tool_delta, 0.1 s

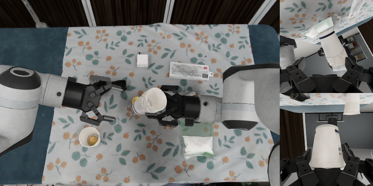R 34 652 214, -100 1 9, -9 0 -100, 66. L -70 612 200, 92 39 -8, 25 -39 89, 85. Camera 837, 0 93 36, 100 0 0

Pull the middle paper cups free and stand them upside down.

L496526538486465460501
